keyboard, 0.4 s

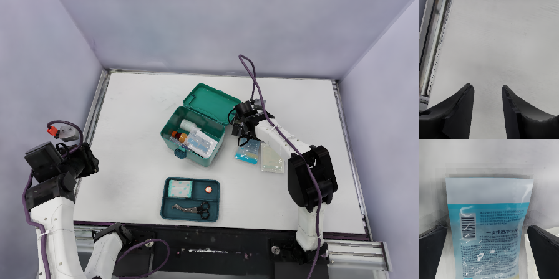R 179 840 381, 25 87 43, 95 -13 -28, 91. L -403 691 215, -17 72 67, 97 0 23, 34. Camera 866, 0 92 39, 100 0 0

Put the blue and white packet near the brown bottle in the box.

R> d1 f8 L> x1
